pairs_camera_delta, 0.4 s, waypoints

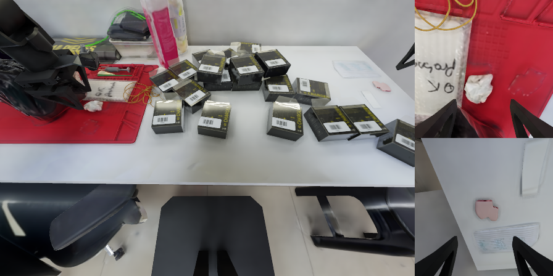R 579 -200 365, 2 34 94, -99 -12 6, 64. L -331 -109 346, 2 48 88, 12 87 -48, 64. Base. Camera 299, 0 -49 -87

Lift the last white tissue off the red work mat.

R: position x=+2 y=-2 z=-5 grip=+1 | L: position x=-1 y=+0 z=+1 rotation rx=+0.0 ry=-0.2 rz=-0.1 grip=+1 | base forward=+0 left=+0 turn_left=+0.0
